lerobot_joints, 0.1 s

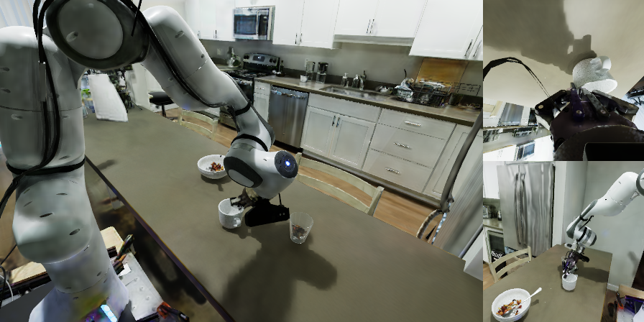R joints -8 11 -10 -138 55 131 -127, 473 -38 65, 15 56 -81, -91 39 10, 9. Camera 6 -500 617, 62 62 -49, 72 -70 2
{"j1.pos": -7.6, "j2.pos": 10.6, "j3.pos": -10.4, "j4.pos": -138.2, "j5.pos": 55.4, "j6.pos": 130.9, "j7.pos": -126.9, "grip.pos": 10}

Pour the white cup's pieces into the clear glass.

{"j1.pos": -7.7, "j2.pos": 10.5, "j3.pos": -10.3, "j4.pos": -139.0, "j5.pos": 58.2, "j6.pos": 133.3, "j7.pos": -128.6, "grip.pos": 0}
